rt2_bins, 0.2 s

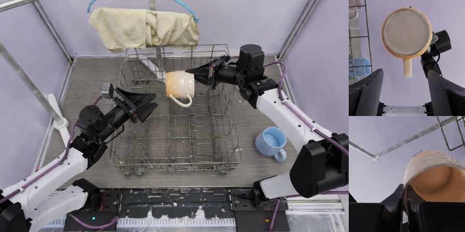R 349 -54 336, 42 88 -21, -45 1 -89, 5. L 267 73 295, 72 -69 5, -7 0 100, 60. Camera -111 -6 856, 50 1 -87, -1 -100 -1

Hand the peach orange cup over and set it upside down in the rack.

0 128 128 129 129 127 129 255 129 125 128 129 128 129 82
